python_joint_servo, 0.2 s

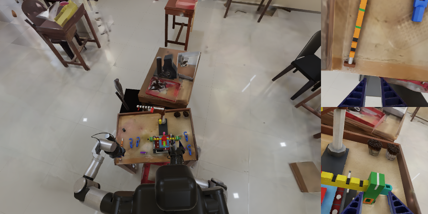R joints -18 -24 60 -125 45 87 -40, 396 -103 180, 93 -10 -36, 2 -95 32, 35. L joints -25 63 -21 -92 74 86 55, 328 346 76, -2 -15 -99, 29 -95 14, 21. Camera 51 19 1338, 50 -1 -87, -4 -100 -2
right.servo_j([-0.318, -0.422, 1.039, -2.190, 0.792, 1.525, -0.690])
right.gripper.move(0.035)
left.servo_j([-0.439, 1.108, -0.366, -1.601, 1.285, 1.500, 0.956])
left.gripper.move(0.021)

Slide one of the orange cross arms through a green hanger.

right.gripper.move(0.036)
left.servo_j([-0.440, 1.114, -0.376, -1.610, 1.265, 1.493, 0.988])
left.gripper.move(0.020)
